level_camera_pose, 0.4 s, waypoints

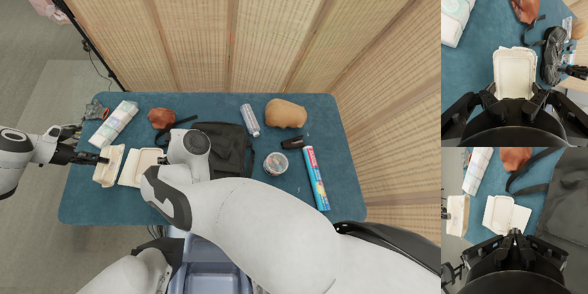R -195 693 194, -43 90 9, 90 41 16, 1. L -472 687 193, 57 82 0, 82 -57 -5, 85. Camera 835, 1 93 36, 100 -1 0
R451673298457590509590541516001 L382672298557582500582443495085

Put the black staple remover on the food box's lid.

R475667290493600503598507482041 L368668285527596499596473498085
